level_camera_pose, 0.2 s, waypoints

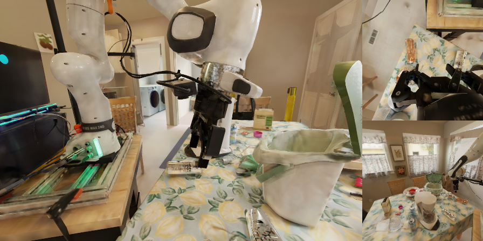R 30 186 329, -27 96 1, -15 -5 99, 87. Camera 407, -1 27 96, 100 4 0
R508547332473596501485495599087

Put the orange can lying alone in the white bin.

R509555325473596498482497598087
